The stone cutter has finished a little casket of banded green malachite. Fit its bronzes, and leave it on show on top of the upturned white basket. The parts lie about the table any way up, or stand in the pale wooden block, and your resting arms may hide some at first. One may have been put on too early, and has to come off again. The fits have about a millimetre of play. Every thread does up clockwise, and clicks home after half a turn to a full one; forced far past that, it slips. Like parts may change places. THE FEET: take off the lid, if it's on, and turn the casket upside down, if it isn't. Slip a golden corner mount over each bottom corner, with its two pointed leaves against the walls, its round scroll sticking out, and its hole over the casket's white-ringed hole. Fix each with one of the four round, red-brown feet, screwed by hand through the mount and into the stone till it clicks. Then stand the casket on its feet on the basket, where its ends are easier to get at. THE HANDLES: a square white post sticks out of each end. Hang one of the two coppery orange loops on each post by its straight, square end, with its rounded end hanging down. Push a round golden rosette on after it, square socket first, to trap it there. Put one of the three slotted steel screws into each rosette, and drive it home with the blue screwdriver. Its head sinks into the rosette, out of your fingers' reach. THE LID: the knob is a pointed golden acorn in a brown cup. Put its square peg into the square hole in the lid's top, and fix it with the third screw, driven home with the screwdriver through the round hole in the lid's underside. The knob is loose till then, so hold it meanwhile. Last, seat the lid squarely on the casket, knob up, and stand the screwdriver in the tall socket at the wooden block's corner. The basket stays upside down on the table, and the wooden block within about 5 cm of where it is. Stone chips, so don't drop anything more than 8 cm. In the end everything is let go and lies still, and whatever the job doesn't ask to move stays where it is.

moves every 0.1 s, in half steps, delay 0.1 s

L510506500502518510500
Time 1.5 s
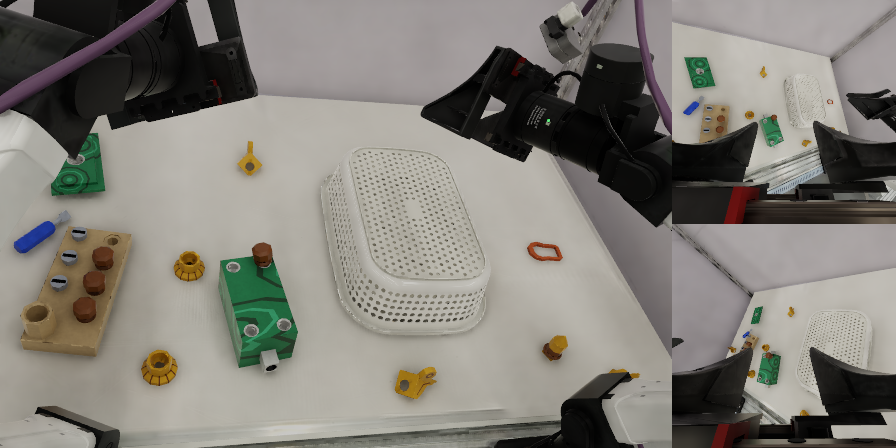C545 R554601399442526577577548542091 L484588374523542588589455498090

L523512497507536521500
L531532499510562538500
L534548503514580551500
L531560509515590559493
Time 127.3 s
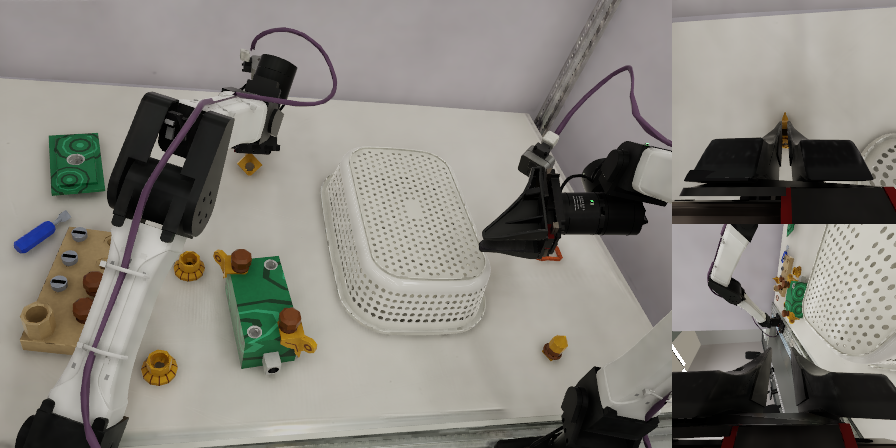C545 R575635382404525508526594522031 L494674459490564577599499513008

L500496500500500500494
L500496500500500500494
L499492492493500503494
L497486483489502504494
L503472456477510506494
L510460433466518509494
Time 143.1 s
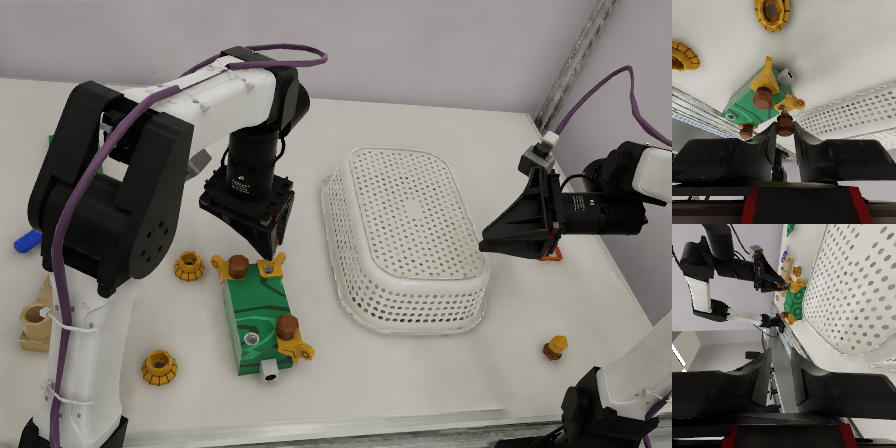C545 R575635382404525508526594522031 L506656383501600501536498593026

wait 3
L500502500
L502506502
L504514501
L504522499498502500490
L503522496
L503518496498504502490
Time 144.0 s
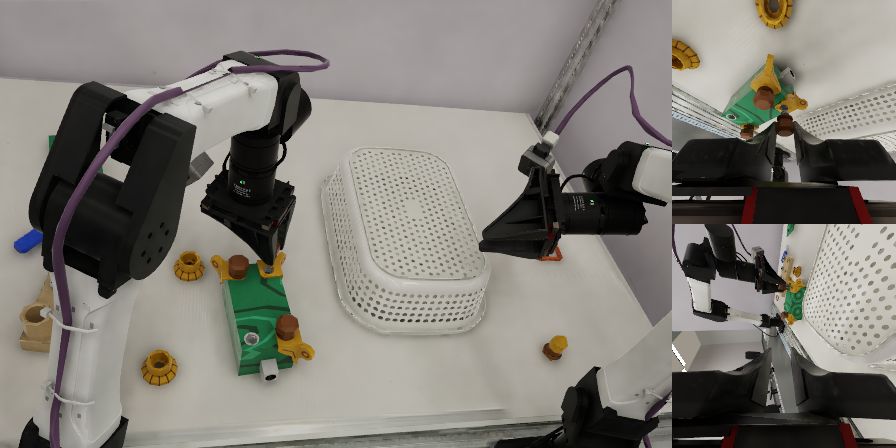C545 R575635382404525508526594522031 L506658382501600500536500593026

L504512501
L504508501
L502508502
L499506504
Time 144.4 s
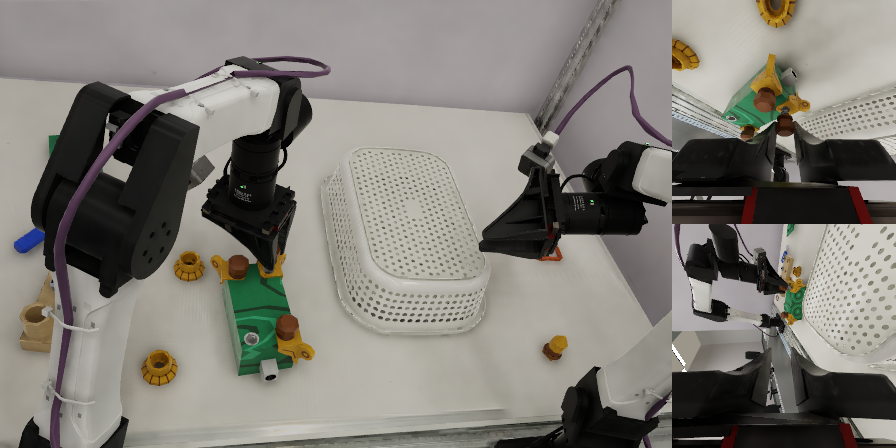C545 R575635382404525508526594522031 L506659381501600499537501593026

L499506504
L499506504
L499504504
hold
hold
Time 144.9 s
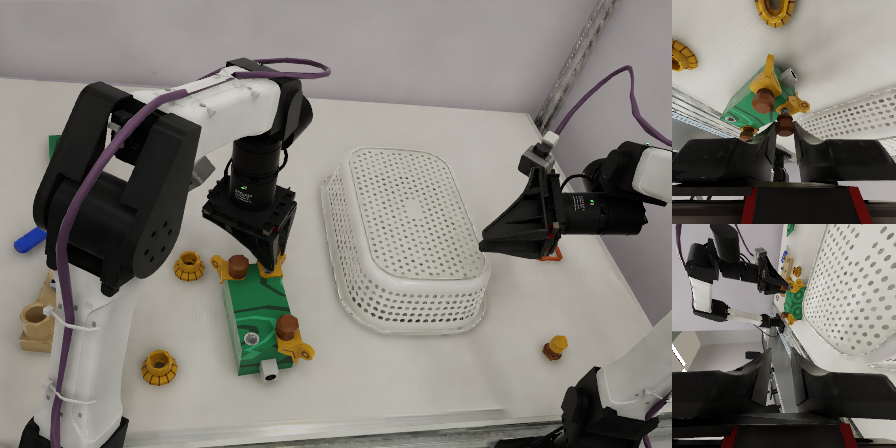C545 R575635382404525508526594522031 L506660381501600499537501593026

hold
hold
L500500502
L499502504502500500490
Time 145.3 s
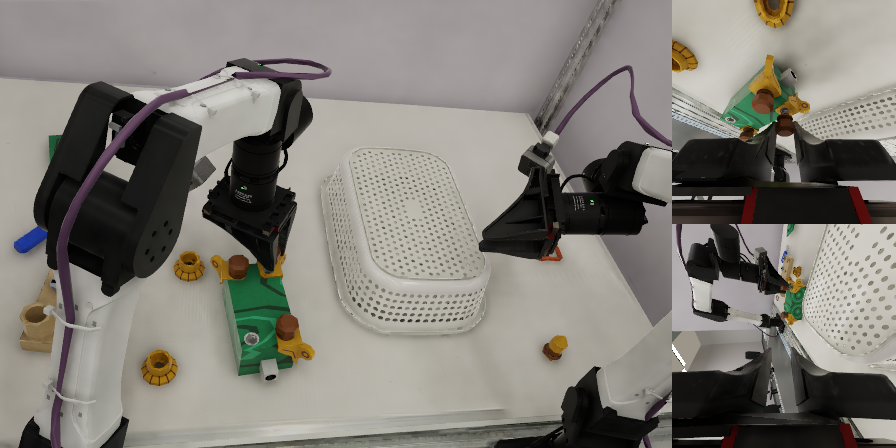C545 R575635382404525508526594522031 L506660381501600499537501593026

L499504504
L497508504504500499490
L498508502
L496508497
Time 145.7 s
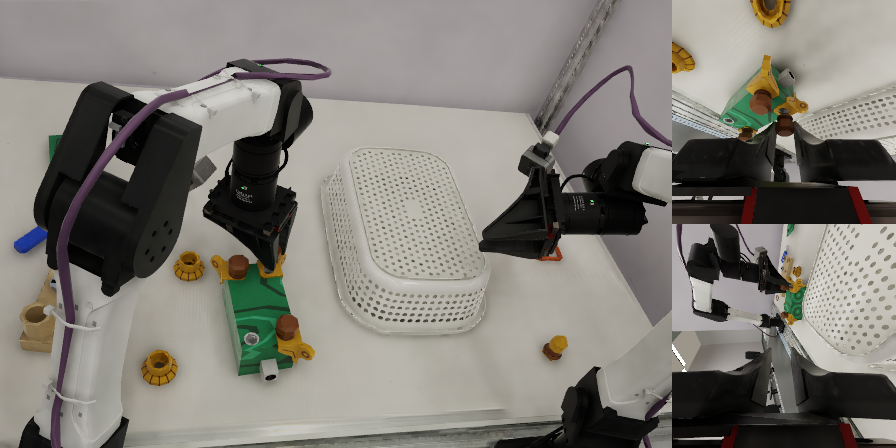C545 R575635382404525508526594522031 L507661382501600500538500593027

L496504501502496500490
L498508502502494500490
L497510504502478500490
L497512504502464500490
L497514504502452500490
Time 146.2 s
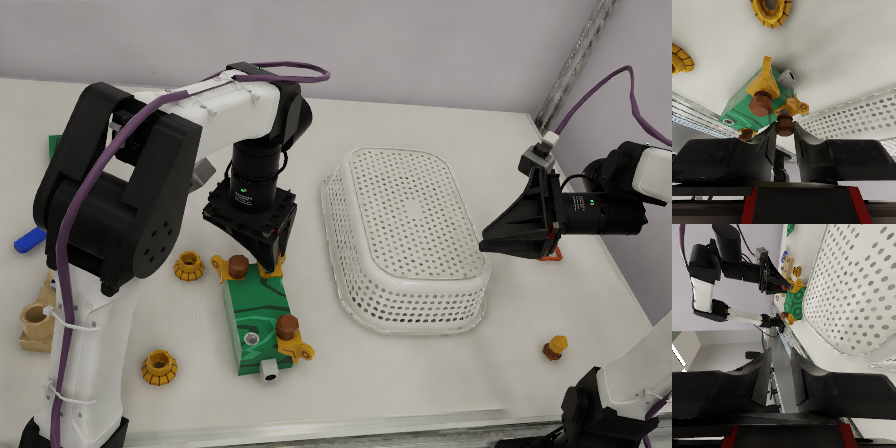C545 R575635382404525508526594522031 L507661382501600500534499594026

L497514504500444500490
L496516501500448500490
L496518499500452502490
L494518497500464502490
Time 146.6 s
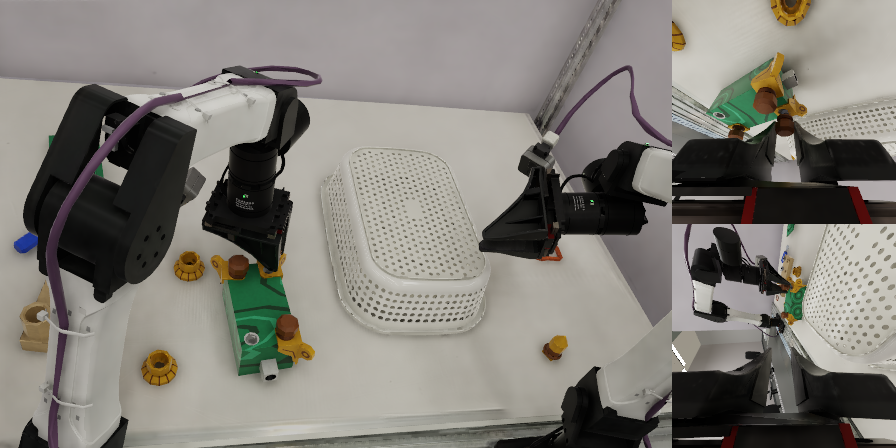C545 R575635382404525508526594522031 L507661382503600501515499599026

L494518497497476504490
L494518497497484504490
L494518497497488504490
L494518497497490504490
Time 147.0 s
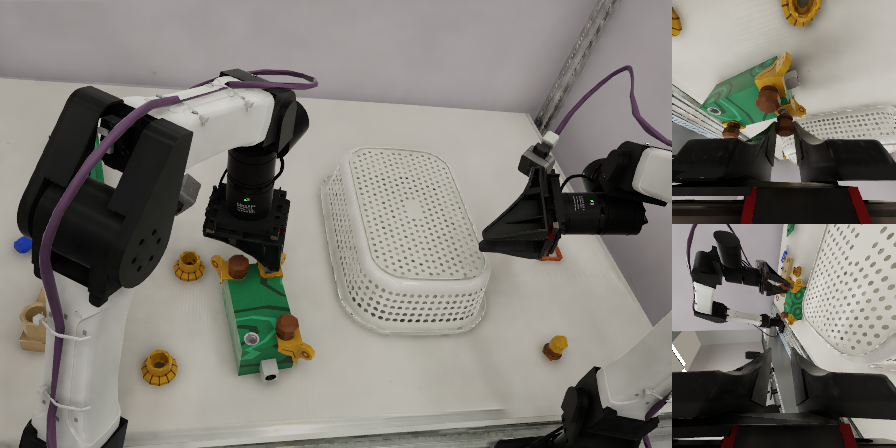C545 R575635382404525508526594522031 L507661382503600501508498600027

L494518497497490504490
L494518497497492504490
L494518497497492504490
L494518497497492504490
L494518497497492504490
L494518497497492504490
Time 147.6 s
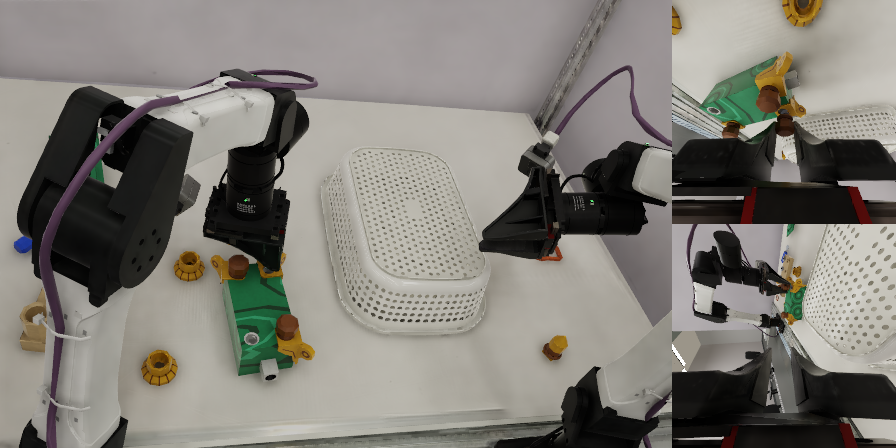C545 R575635382404525508526594522031 L507661382503600501507498600027

L494518497497492504490
L494518497497494504490
L494518497497494504490
L494518497497496504490
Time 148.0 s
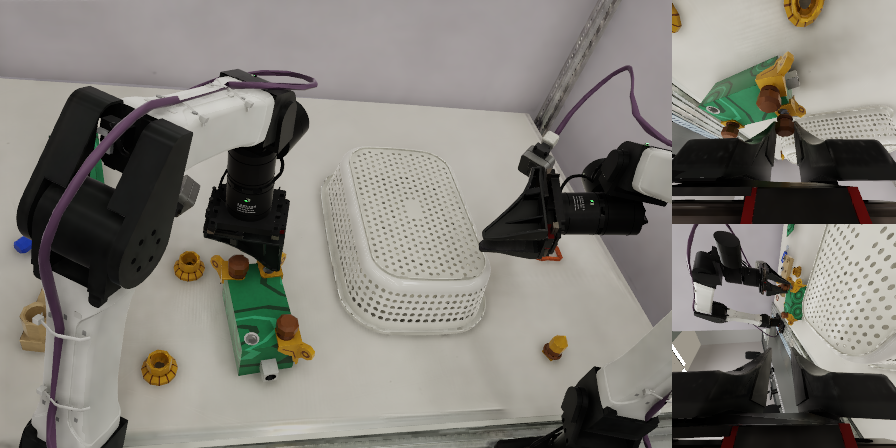C545 R575635382404525508526594522031 L507661382503600501506498600027

L493514495
L493512495
L493506495498498502490
L493500495
L493498495
L492494497500498500490
L492494497
L492494497
L491496493500520502490
L489498490497542504490
L491500491497564506490
L493500495497578506490
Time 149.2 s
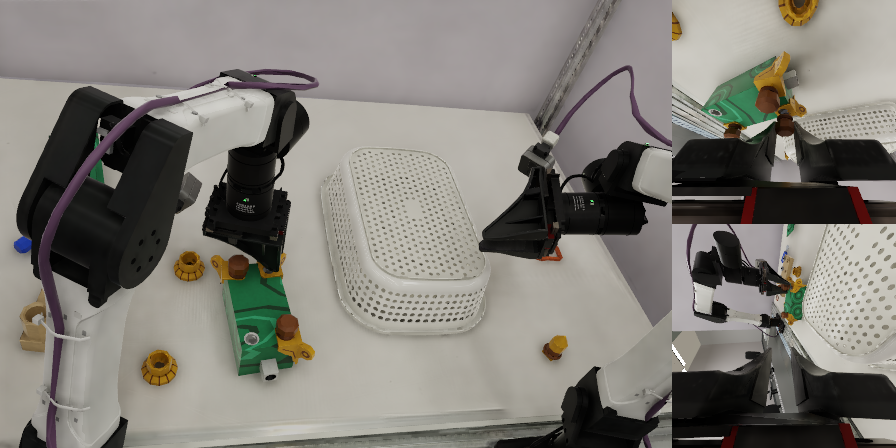C545 R575635382404525508526594522031 L507661381502600502515498599027

L496498501499582504490
L495492503500580502490
L497488506502564502490
L500488510502548500490
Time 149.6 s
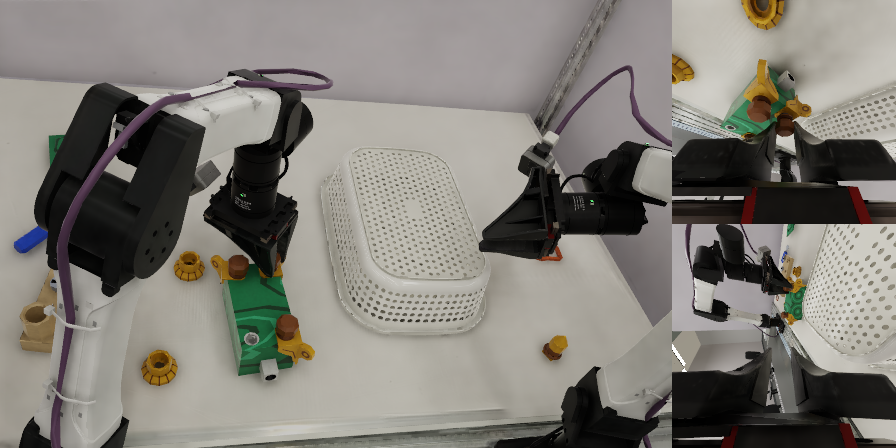C545 R575635382404525508526594522031 L507663381501600500551499586027

L500490512502506500490
L501490516502472498490
L501492516504444499490
L500494514504426499490
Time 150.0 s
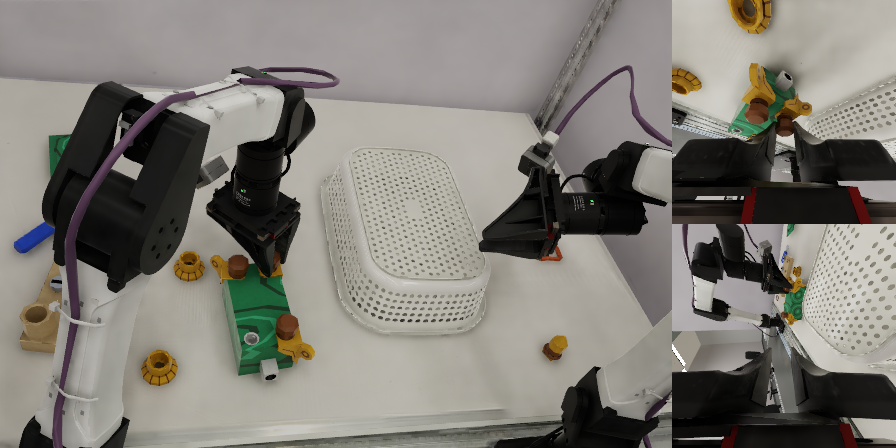C545 R575635382404525508526594522031 L507663381501600499553500585027

L498496510504418499490
L496498510504416499490
L495498505504434501490
L494500501502450500490
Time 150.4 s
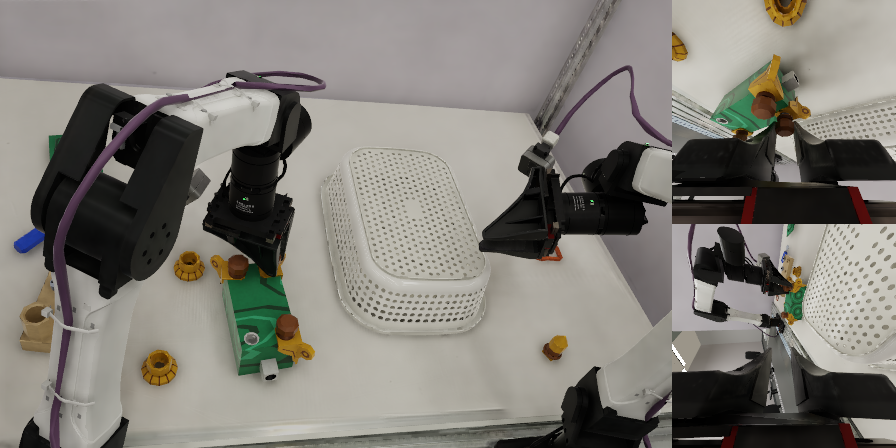C545 R575635382404525508526594522031 L507663381501600499519500598027

L494500501502470502490
L494500501502480502490
L494500501502488502490
L494500501502492502490
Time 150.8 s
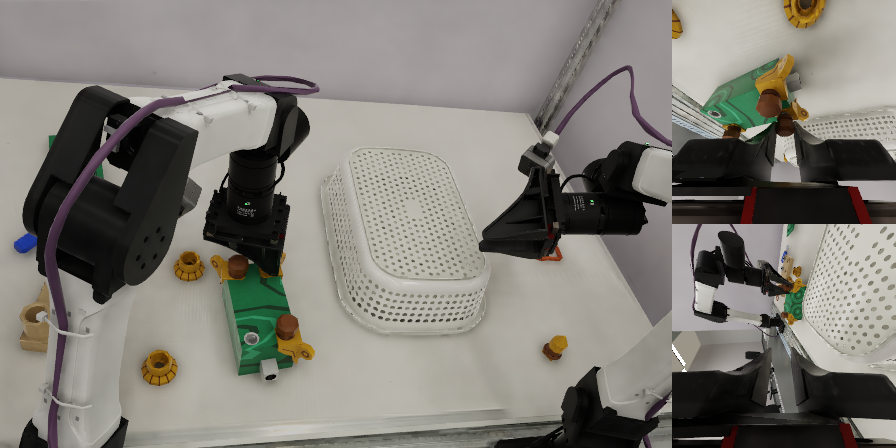C545 R575635382404525508526594522031 L507663381501600500508500600027

L494500501502494502490
L494500501502494502490
L494500501
L494500501
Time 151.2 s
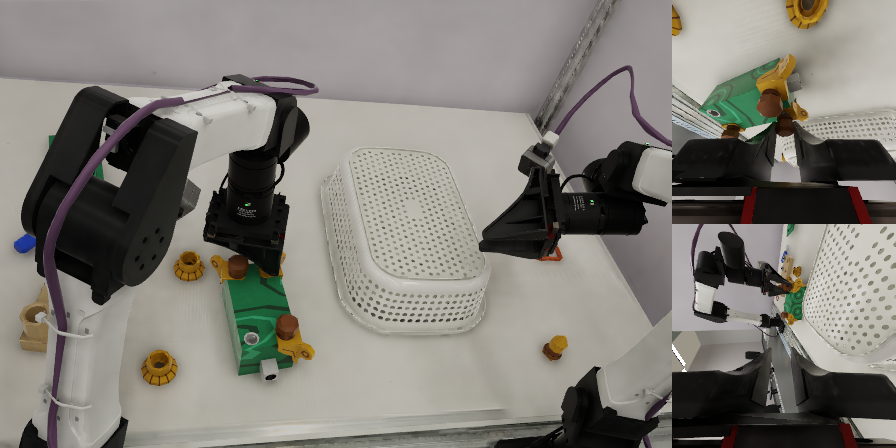C545 R575635382404525508526594522031 L507663381502600500506500600027

L494500501
L494500501
L496500501
L496500501
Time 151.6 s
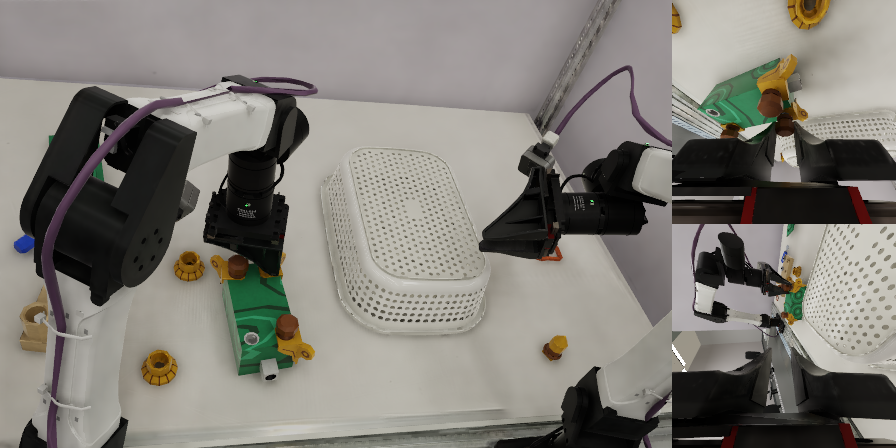C545 R575635382404525508526594522031 L507663381502600500505500600027

L496500501
L496502499502526502490
L499502496502552500490
L499504496502578500490
L501504496500594500490
L501504496498600500490
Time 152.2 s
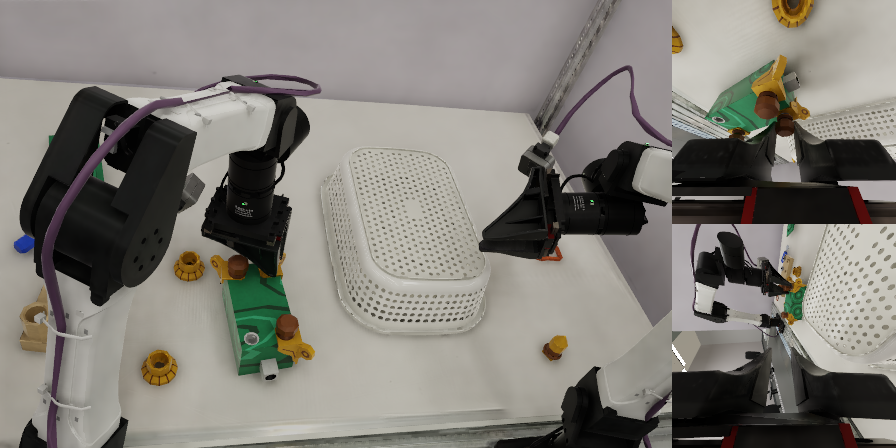C545 R575635382404525508526594522031 L507663381502600502524497597027

L501504496496602501490
L500504498494602499490
L500504498494602501490
L500504498494604499490
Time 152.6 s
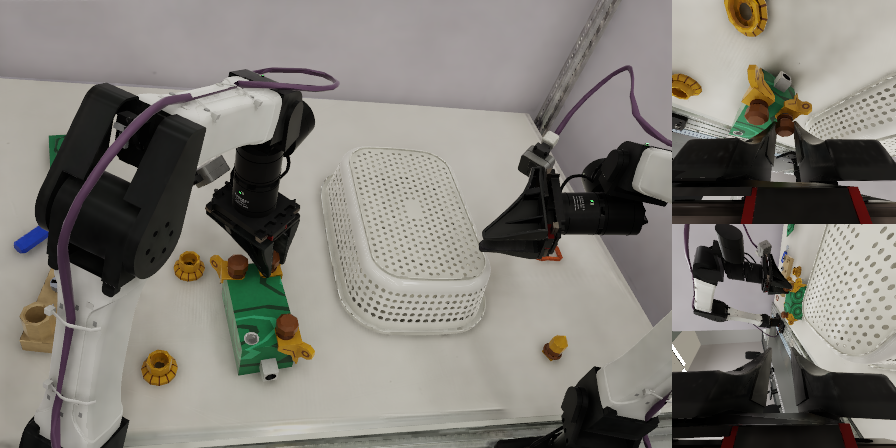C545 R575635382404525508526594522031 L507663381501600502562497578027

L500504498494604499490
L500504500496604499490
L502504500496604499490
L502504502496604499490
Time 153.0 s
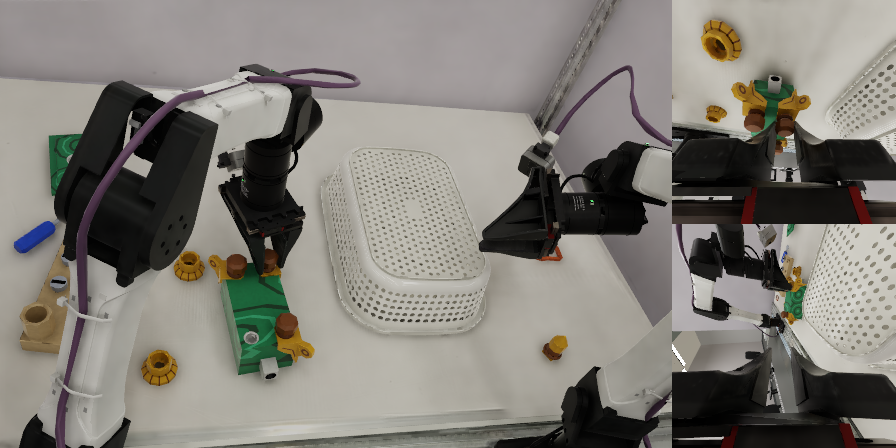C545 R575635382404525508526594522031 L507663382502600501592498540027

L502504502496604499490
L503504505496604499490
L503504505496604499490
L503504505496604499490
